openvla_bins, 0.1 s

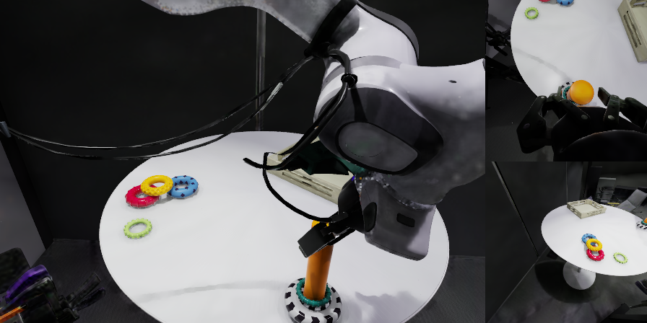R 132 132 531, -28 55 78, 83 -28 49, 79. Camera 528, -1 -87 -48

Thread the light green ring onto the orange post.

121 118 126 130 129 129 228
